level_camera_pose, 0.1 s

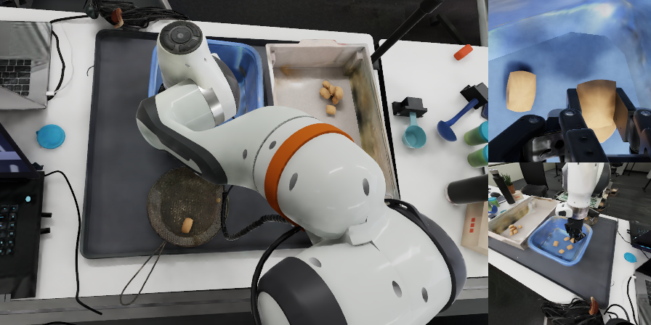R -25 804 330, 1 100 2, -94 0 35, 28. Camera 855, 15 96 24, 99 -16 0
R494701333501600502406500535028

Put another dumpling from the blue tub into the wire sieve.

R494683325500600500411500545028
